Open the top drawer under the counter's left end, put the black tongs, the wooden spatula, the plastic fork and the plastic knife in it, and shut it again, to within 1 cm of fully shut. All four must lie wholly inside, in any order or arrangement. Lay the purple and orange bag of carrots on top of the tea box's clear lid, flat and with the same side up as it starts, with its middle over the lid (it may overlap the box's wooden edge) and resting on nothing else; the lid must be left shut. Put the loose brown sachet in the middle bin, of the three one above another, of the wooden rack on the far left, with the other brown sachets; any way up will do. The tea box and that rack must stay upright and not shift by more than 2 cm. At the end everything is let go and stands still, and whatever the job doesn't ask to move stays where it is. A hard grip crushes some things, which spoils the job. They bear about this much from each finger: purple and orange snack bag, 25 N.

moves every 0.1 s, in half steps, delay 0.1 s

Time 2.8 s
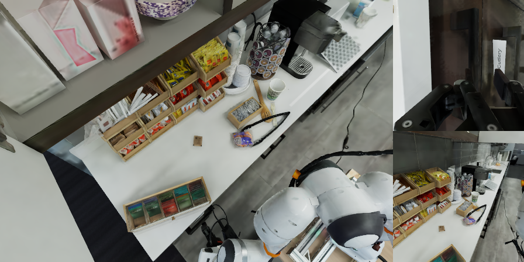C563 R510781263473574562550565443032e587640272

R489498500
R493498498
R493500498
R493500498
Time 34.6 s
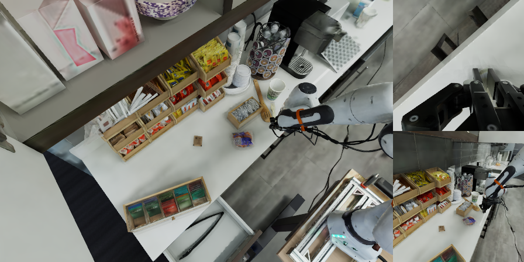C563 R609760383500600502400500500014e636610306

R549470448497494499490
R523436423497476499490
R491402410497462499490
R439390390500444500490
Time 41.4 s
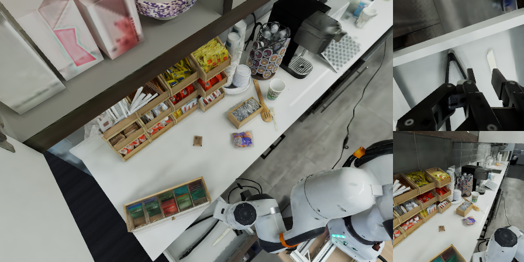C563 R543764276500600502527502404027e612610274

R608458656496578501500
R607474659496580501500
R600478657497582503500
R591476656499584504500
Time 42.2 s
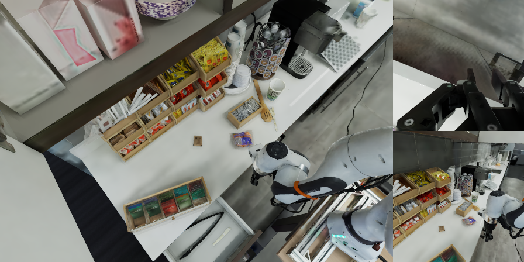C563 R573757322501600501451501413027e630601283

R585476663499584504500
R584476665499582503500
R581476669499580503500
R578478674501576502500
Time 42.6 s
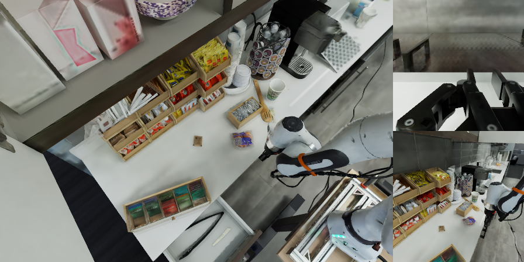C563 R588753346501600501419501441027e636600287

R577482676501574502500
R574488673501566502500
R571496670498562501500
R559514651498550501500
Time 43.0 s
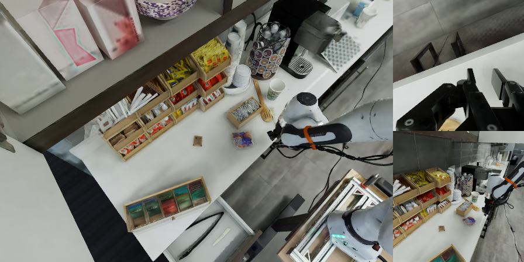C563 R602748369500600501404501473027e638602293

R547528634498542501500
R525546597498530501500
R508558569498522501500
R497552544500512500500
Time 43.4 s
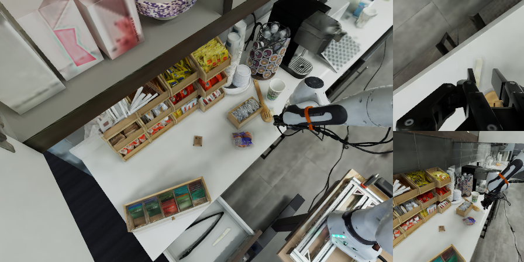C563 R610749383500600501400500491027e637605299

R490540531500508500500
R489528528
R487518528
R486516526
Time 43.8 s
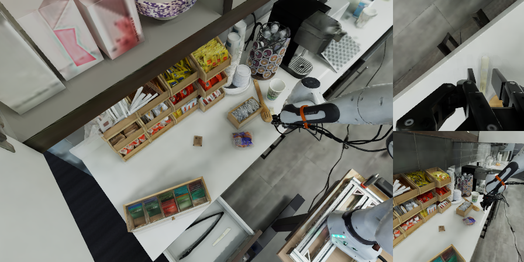C563 R610752384502600500400502494027e635608302

R487516524
R490516521
R495514517
R500510513
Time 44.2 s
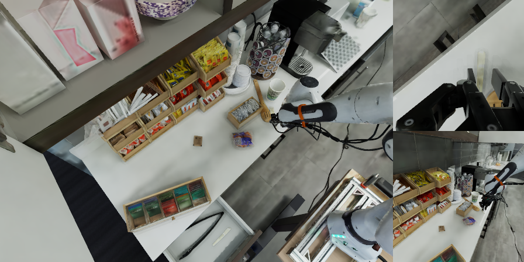C563 R608754386501600500400501496027e634609303

R503504508
hold
R502496499
R499494498
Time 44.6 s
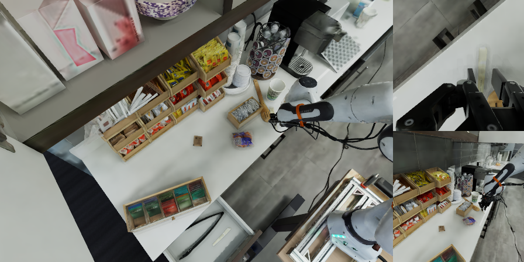C563 R609755387501600501400501495027e634610305

R499494496
R499494496
R501496496
R501496496
R501496496
R501496496
R501496496
R501500496
R498506494500498500500
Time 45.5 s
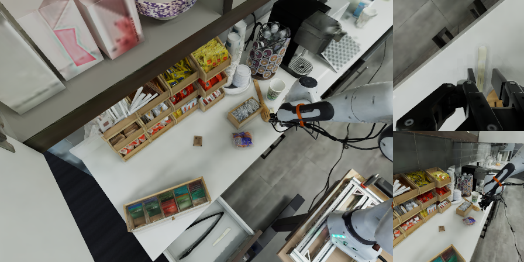C563 R608755387500600501400500495027e634610305

R500516494
R500522494
R503528497
R504532499
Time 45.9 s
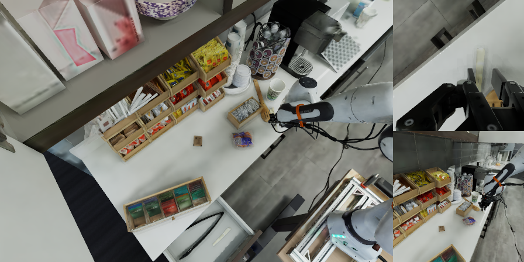C563 R608755386500600501400500494027e634610305

R505532502
R503532503
R503528503
R503522503
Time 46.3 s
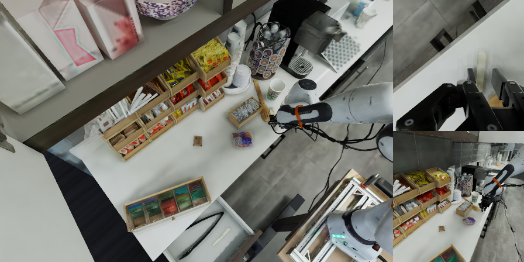C563 R608758386500600501400500494027e633611305

R502518506
R502516506
R502516506
R502516506
R502516506499500498472
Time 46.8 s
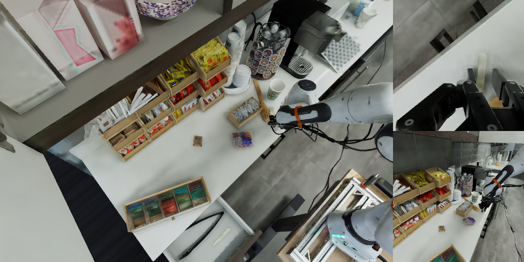C563 R608758386500600501400500494027e633611306

R501514504499500498472
R498508507500500500475
R498500505500500500485
R499498504500500500491
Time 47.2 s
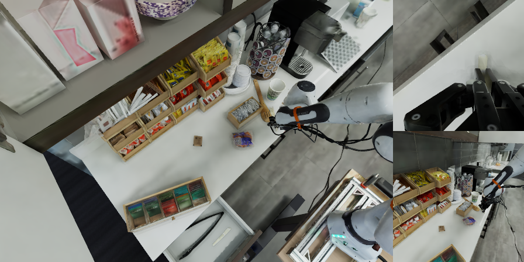C563 R608760386500600501400500494009e632612307

R499498504500500500491
R499498504500500500491
R499498503
R499498503
R499498503
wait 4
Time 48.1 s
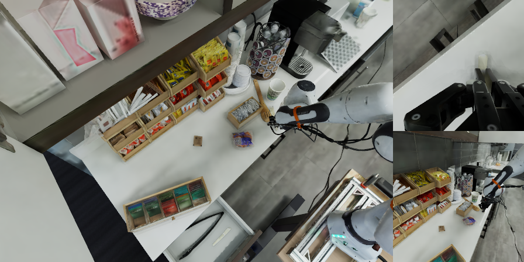C563 R608759386500600501400500494009e633611306

hold
R514484491
R527468482
R534430471500490500491
R538394458498480501491
R501366421497462499491
R461352388497450499491
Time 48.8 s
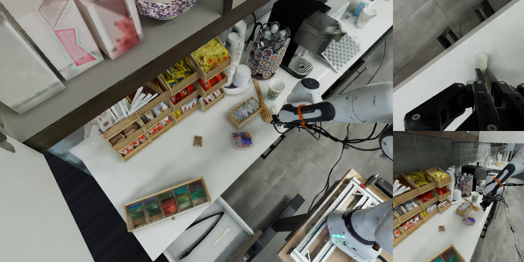C563 R611752386500600501401501486009e636607301

R416376356498436501491
R387406335498428501491
R375440326498422501491
R374464329499418498491
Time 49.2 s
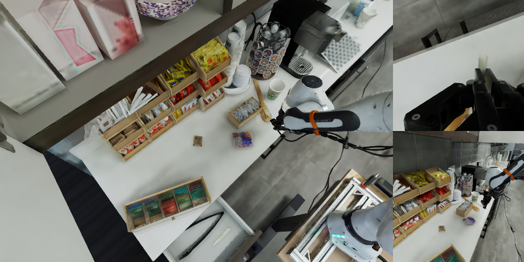C563 R594736368499600501411499454009e642599288

R379476338499414496491
R382478347501412496491
R383478353501410496491
R382476358501410497491
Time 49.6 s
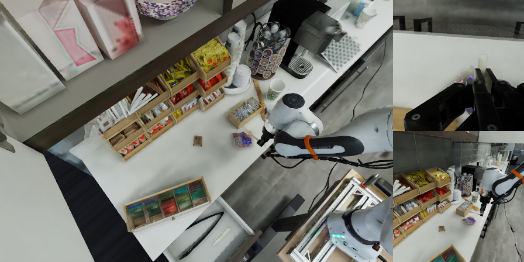C563 R572734345498600500439499421009e641597281

R382474362501408497491
R379474365503408497491
R377474368502410495491
R374480371502410495491
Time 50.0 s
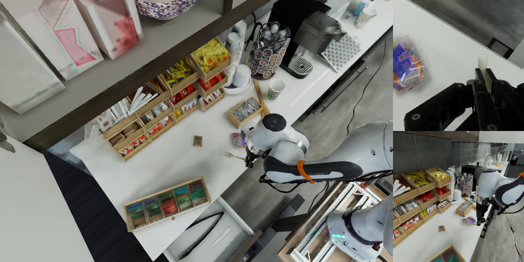C563 R549731320497600499487499401009e636597276

R382488364502412495491
R389498359502414495491
R422508343502416495491
R450516333504420494491
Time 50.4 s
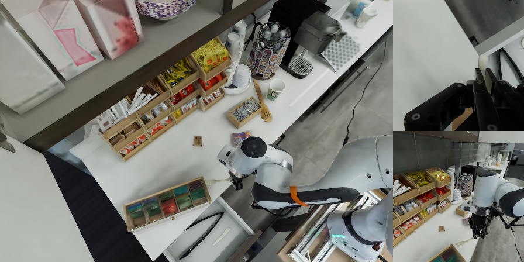C563 R534729299497600499526499403009e632598273

R491538331504424494491
R523556334505428496491
R538600365504442499491
R542638393504456501491
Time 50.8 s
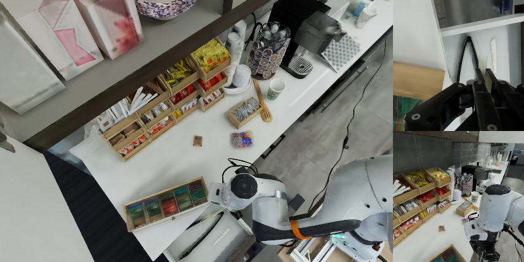C563 R533736273500600498559498419009e626601271

R534666435504474501491
R522680460503486501491
R509676484
R501668496
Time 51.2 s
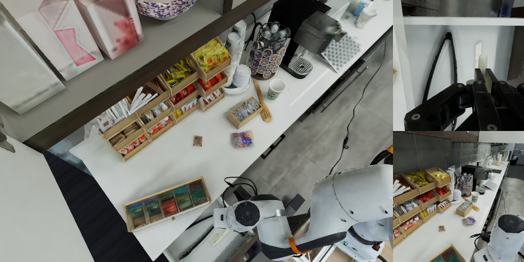C563 R538760263500600498568499427009e614608272

R494658502
R486652503
R484642502
R485632499
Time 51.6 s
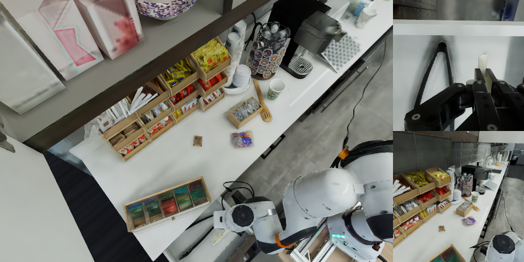C563 R539782264501600498568498427009e600621274

R485606499
R487582498
R487548500
R490522502505502502491
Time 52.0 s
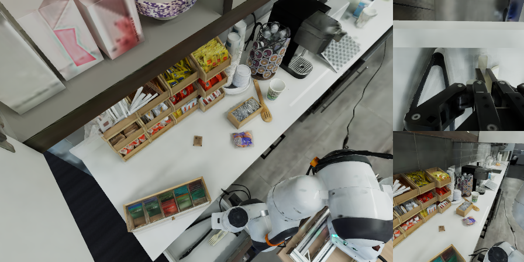C563 R538796264501600498568498427009e592632274

R492506503505502502491
R494498502505502502491
R498496501
hold
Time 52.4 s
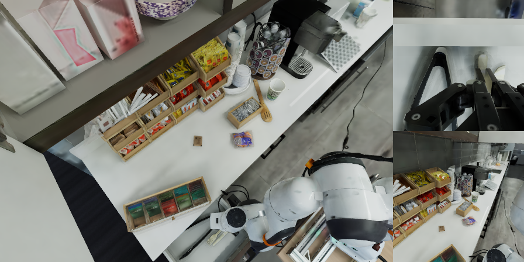C563 R537797264500600498568498426009e590634273

R503496501505500502514
R502494499503500501513
R503494501501500502513
R503494501500500500505
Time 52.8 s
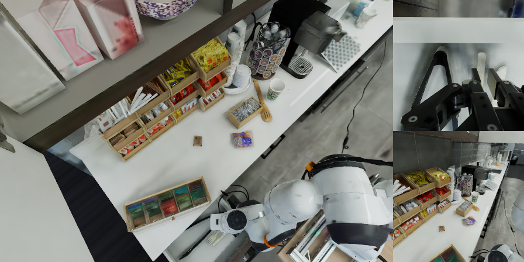C563 R537797263500600500567500426022e590634272

R503494503
R505494502
R504494501
R504494501
R504494501
R504496501
